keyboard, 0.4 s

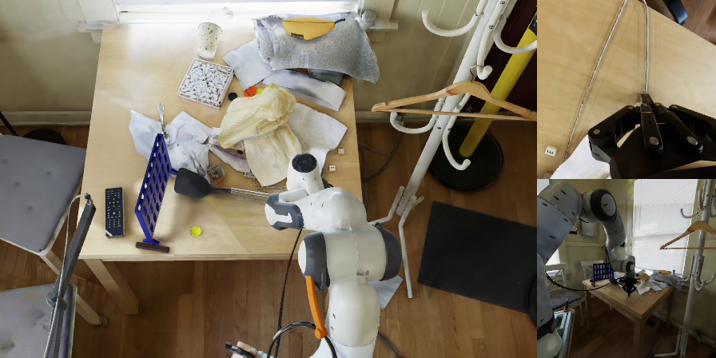R 102 1820 785, 1 100 -2, -90 0 -44, 3. Camera 1835, 0 89 45, 100 0 0

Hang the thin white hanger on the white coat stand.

> r54 w1 k11 x3
